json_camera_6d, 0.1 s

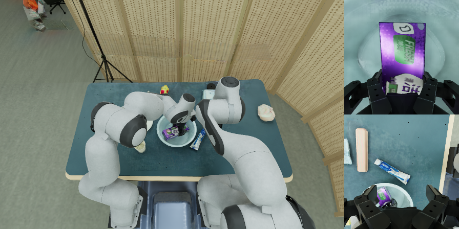R 222 43 1001, 1 51 86, 1 86 -51, 85. L 30 106 1250, -18 59 79, 51 74 -44, 58. Camera 1188, -2 -50 -86
{"right": {"position": [0.222, 0.043, 1.001], "rotation": [1.000, -0.016, -0.002, 0.013, 0.859, -0.512], "gripper": 0.085}, "left": {"position": [0.030, 0.106, 1.250], "rotation": [0.844, -0.318, 0.432, 0.506, 0.740, -0.443], "gripper": 0.058}}

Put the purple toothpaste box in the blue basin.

{"right": {"position": [0.222, 0.043, 1.001], "rotation": [1.000, -0.016, -0.002, 0.013, 0.859, -0.512], "gripper": 0.085}, "left": {"position": [0.032, 0.105, 1.251], "rotation": [0.843, -0.336, 0.419, 0.512, 0.739, -0.438], "gripper": 0.083}}
